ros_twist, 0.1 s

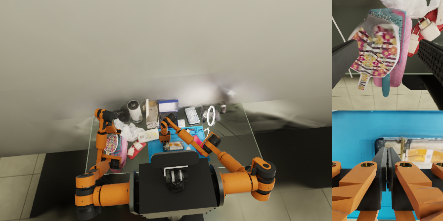R 440 27 32, 1 1 -100, 1 -100 -1, 1. L 452 385 206, -1 -2 -100, -2 -100 2, 73. Camera -150 30 1440, 54 -2 -84, -9 -100 -3

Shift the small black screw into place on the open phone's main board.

right_twist: {linear: {x: -0.003, y: -0.008, z: 0.001}, angular: {x: 0.00, y: 0.00, z: 0.00}}
right_gripper: {position: 0.000}
left_twist: {linear: {x: 0.000, y: 0.000, z: 0.000}, angular: {x: 0.00, y: 0.00, z: 0.00}}
left_gripper: {position: 0.073}
